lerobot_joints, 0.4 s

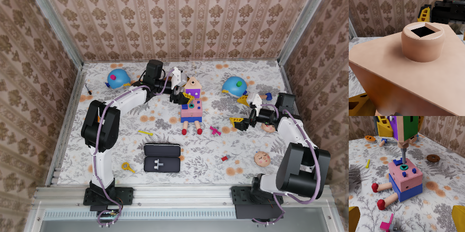R joints -17 78 43 -21 -71 -55, 307 -228 184, 43 86 -28, 89 -45 1, 92. L joints -26 115 84 0 60 29, 394 -47 203, 0 -97 -26, -100 0 -1, 62. Camera -154 6 958, 49 2 -87, 0 -100 -3
{"right_j1.pos": -16.5, "right_j2.pos": 78.5, "right_j3.pos": 43.4, "right_j4.pos": -20.9, "right_j5.pos": -71.5, "right_j6.pos": -55.0, "right_grip.pos": 99, "left_j1.pos": -26.4, "left_j2.pos": 114.9, "left_j3.pos": 83.9, "left_j4.pos": 0.2, "left_j5.pos": 59.9, "left_j6.pos": 29.0, "left_grip.pos": 66}

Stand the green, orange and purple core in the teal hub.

{"right_j1.pos": -16.5, "right_j2.pos": 78.5, "right_j3.pos": 43.4, "right_j4.pos": -20.9, "right_j5.pos": -71.5, "right_j6.pos": -55.0, "right_grip.pos": 98, "left_j1.pos": -26.5, "left_j2.pos": 114.8, "left_j3.pos": 83.1, "left_j4.pos": 1.1, "left_j5.pos": 59.2, "left_j6.pos": 28.7, "left_grip.pos": 22}
